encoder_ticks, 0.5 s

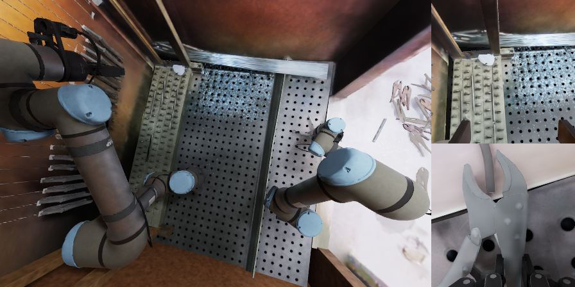R joints 72 -62 129 -160 -96 -277, 472 -364 65, -1 -14 -99, -98 19 -2, 21. L joints 109 -107 78 -87 -97 16, 370 546 718, 48 0 -88, 2 -100 1, 87. Camera 186 61 1165, 7 17 -98, 27 -95 -14
2867,1344,3519,222,951,-1109,21,3288,827,2936,1057,939,2227,87

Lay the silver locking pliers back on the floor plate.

2867,1286,3514,284,951,-1109,0,3288,827,2936,1057,939,2227,87
